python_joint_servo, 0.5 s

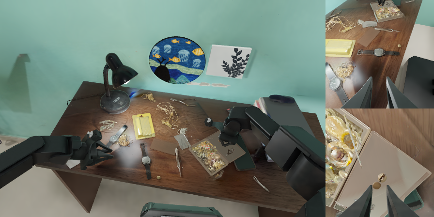R joints -63 26 78 -44 -52 47 63, 546 -226 25, 1 0 -100, 94 -35 1, 21. L joints 38 -61 -59 93 52 -39 -15, 394 217 127, 29 -76 -58, -94 -35 -1, 21. Camera 35 25 811, 65 2 -76, 7 -100 3
right.servo_j([-1.091, 0.446, 1.357, -0.766, -0.903, 0.826, 1.093])
right.gripper.move(0.021)
left.servo_j([0.658, -1.064, -1.037, 1.626, 0.902, -0.684, -0.256])
left.gripper.move(0.021)

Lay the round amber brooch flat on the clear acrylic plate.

right.servo_j([-1.118, 0.480, 1.333, -0.867, -1.015, 0.763, 1.227])
right.gripper.move(0.031)
left.gripper.move(0.022)
